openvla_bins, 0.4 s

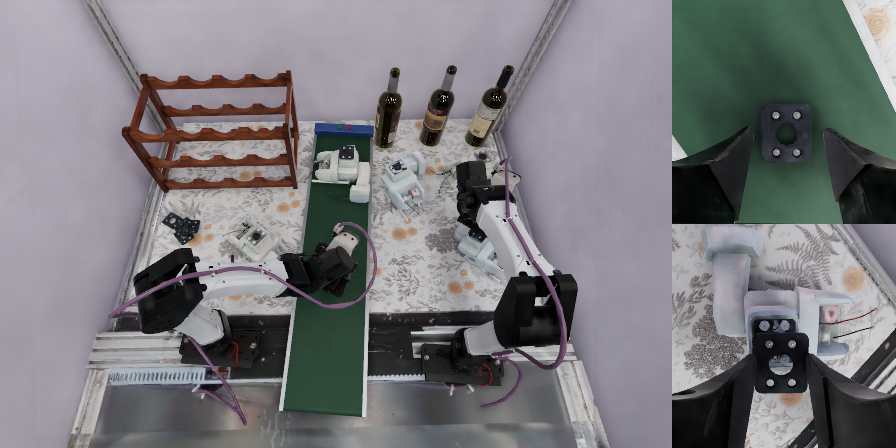R 379 6 950, 56 8 82, 69 50 -52, 43. L -6 137 985, 35 -9 93, 83 48 -27, 60. Camera 987, 0 -48 -88

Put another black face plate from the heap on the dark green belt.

131 132 134 127 128 129 104 128 128 127 128 128 128 175
